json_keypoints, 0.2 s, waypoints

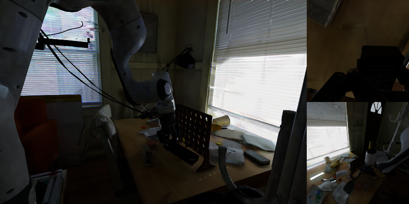R 539 149 82, 12 -20 -97, 94 34 4, 53. Camera 188 -392 430, 41 89 -21, 91 -42 2
{"arm": {"points": [525.2, 172.7, 199.2, 505.1, 136.7, 80.7, 573.5, 161.6, 84.0]}}

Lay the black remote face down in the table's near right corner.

{"arm": {"points": [525.6, 148.6, 248.1, 515.4, 157.1, 127.7, 547.0, 166.0, 130.1]}}
